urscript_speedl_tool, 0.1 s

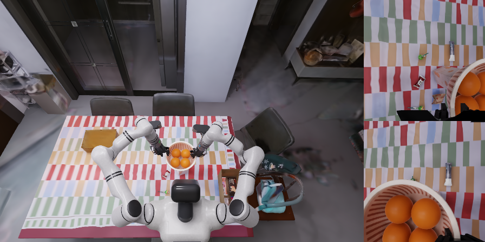R 90 1087 452, -25 97 -2, 97 25 7, 5. L -89 1047 451, 25 97 -2, 97 -25 1, 30. Camera 1373, 1 84 55, 100 -1 0

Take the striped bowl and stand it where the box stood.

speedl(in_tool([0.000, 0.000, 0.000, 0.00, 0.00, 0.00]), a=5) # right
rq_move(255) # right
speedl(in_tool([0.002, -0.001, 0.052, 0.00, 0.00, 0.00]), a=5) # left
rq_move(135) # left
